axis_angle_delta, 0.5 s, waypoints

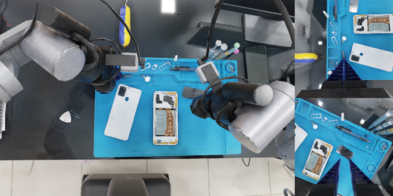R 372 -215 47, 26 13 -96, 44 -90 0, 29. L 433 19 28, 1 -50 -87, -100 -1 0, 4. Camera 301 11 693, 10 -11 -99, 1 -99 11

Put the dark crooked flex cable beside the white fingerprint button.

right position: -3.2 -7.1 -0.2; rotation: 0.02 -0.06 -1.00 25.3; gripper: 3.0
left position: 0.0 0.1 -0.1; rotation: -0.21 -0.14 0.97 0.2; gripper: 0.1
